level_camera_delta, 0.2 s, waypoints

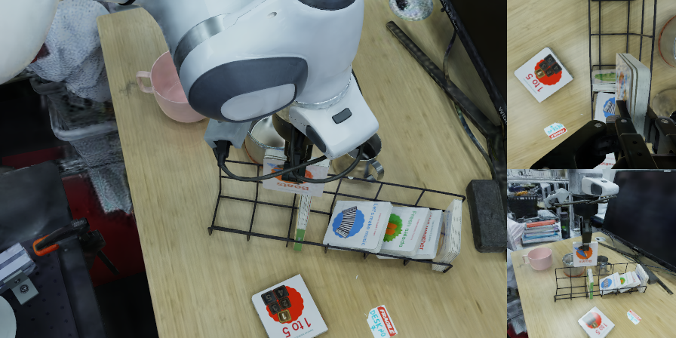R 59 711 374, 0 100 2, 20 -2 98, 17. Camera 957, 0 89 46, 100 0 0

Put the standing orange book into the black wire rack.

R469501514498501501483
